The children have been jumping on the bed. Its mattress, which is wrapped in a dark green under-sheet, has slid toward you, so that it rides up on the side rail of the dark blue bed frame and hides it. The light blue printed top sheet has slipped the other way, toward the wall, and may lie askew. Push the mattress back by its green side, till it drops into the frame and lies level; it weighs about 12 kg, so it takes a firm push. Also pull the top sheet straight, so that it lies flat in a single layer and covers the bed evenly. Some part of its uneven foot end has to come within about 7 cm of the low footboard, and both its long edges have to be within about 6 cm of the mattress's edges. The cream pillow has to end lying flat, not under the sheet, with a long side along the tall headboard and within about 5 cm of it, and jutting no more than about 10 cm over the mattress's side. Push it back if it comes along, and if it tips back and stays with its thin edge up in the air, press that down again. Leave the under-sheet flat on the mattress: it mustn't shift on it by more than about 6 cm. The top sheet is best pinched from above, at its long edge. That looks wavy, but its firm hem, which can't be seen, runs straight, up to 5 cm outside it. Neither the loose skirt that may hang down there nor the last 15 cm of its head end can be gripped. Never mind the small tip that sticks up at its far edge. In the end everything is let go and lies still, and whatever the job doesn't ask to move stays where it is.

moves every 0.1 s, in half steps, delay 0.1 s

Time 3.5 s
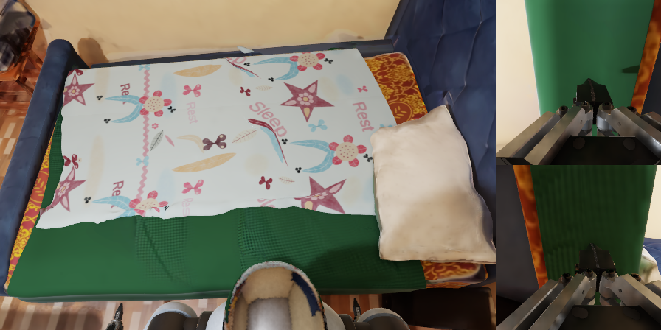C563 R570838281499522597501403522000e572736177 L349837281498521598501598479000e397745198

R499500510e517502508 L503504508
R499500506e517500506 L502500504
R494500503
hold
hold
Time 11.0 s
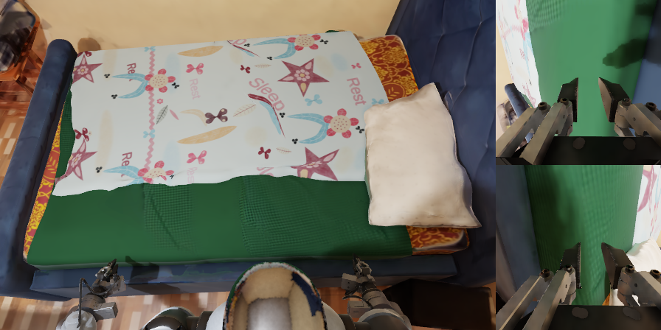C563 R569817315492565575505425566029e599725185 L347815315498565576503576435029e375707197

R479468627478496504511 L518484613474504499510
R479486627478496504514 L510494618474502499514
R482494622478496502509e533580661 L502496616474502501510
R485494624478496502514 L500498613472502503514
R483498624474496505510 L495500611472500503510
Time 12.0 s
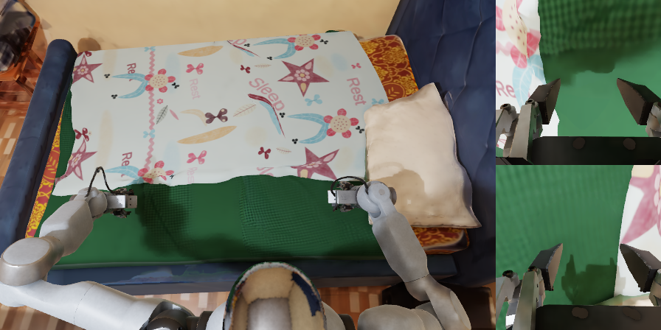C563 R559811377482593533502467594072e602752266 L354813375502596530502529404072e365683284

R487510610470498505510e457446667 L483506608472500503510
R498534581474498501508 L478526583476500504508
R503556552478500500500 L470542557483498506500
R504566516480500500500 L470550521486496503500
R506556501484500502500e484478538 L475542513492496505500
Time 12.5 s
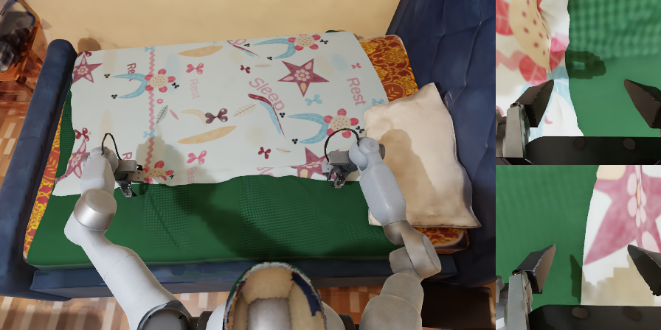C563 R556818395479597515501485599083e592745295 L355821391502600509501509400083e384696312

R506538497490500501500e498478524 L476526504494498505500
R510526499 L488516503
R504512500 L486502505
R498504500 L492498501e508510503
hold
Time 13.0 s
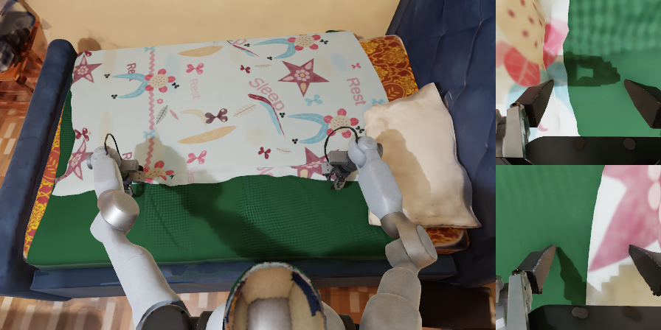C563 R557825395478597509502491600083e589742300 L352827392501600506503506400083e392710316

Le506506503
L500498504e506508501
L500498504e506508501
hold
hold
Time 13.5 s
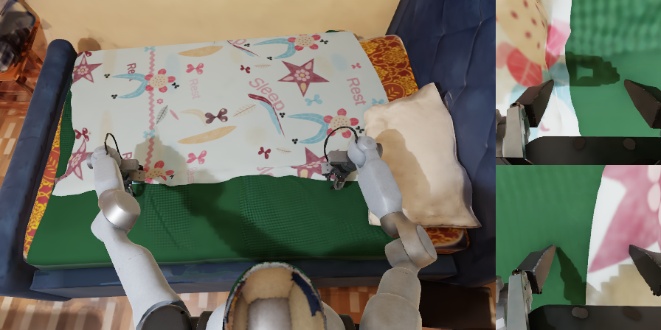C563 R557825395478597509501491600083e589742300 L352826392500600506502506400083e392710317

hold
hold
R500506500 L500506498
R500512500 L500512500
R500510498 L500510500e514524503
R500504498500500500480 L500500502500500500481
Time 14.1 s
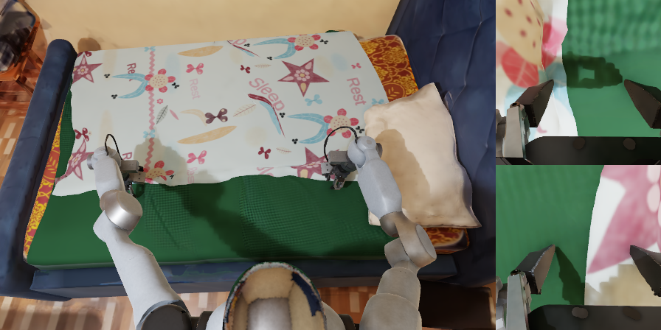C563 R557826395478597509501491600085e589742300 L352827392500600506502506400084e393711317

R500502496500500500480e513486505 L500496500500500500480
R502500498500500500464e517484504 L502496502500500500466
R506502495498500496474 L502498498498500500476
R506502497500500496463 L502498496498500500466
R506502495500500498475 L501500494498500500476
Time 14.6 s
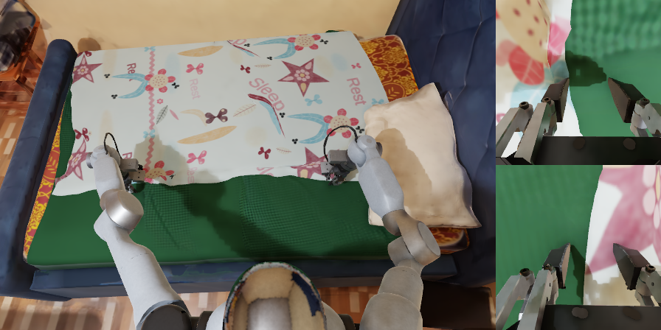C563 R556824395478597509501491600042e591740301 L352826393500600506502506400040e393711317

R503502494498500500460 L501500494498500500461
R503504494498500500468e512486503 L502500498500500500471
R506504497500502498480e515484505 L502500500500500500483
R508502499500502498492 L504500500500500500492
R506502497500500498492 L502498500500500500492
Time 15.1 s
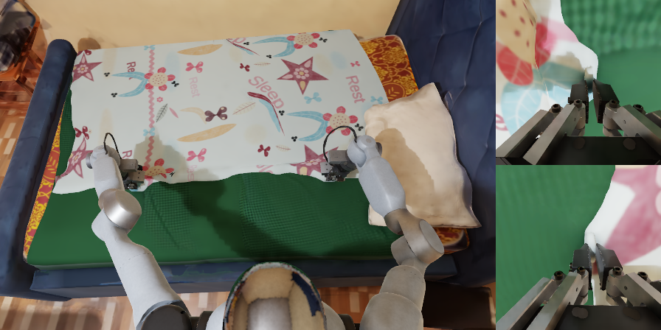C563 R556824395478597509501491600009e593738301 L352826392500600506502506400009e392710317

R506502499500500498492 L502500500500500500492
R506502499
R506502497
R506502497
R506502499
R504502498
R504502498
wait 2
R503494490 L499492492
